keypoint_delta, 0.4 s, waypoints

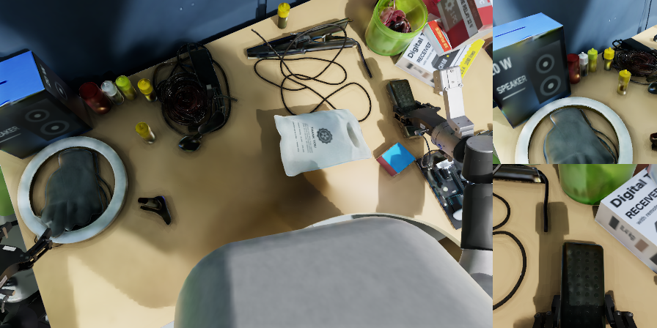R 398 808 374, -16 69 71, 98 -1 22, 46. L -410 673 59, 11 59 80, 99 4 -17, 70. Camera 832, 0 96 27, 100 0 0

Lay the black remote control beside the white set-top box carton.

R499504501476500493523500504
